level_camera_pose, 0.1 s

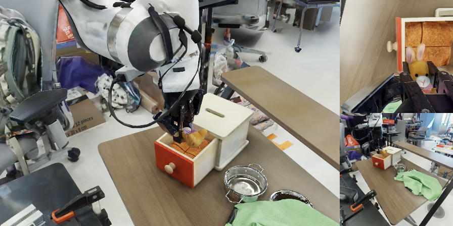R 28 456 584, 8 99 8, 65 -11 75, 27. Camera 598, 0 57 82, 100 0 0
R507614396508599508565489575027

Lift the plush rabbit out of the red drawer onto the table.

R499615378507599507565490575000
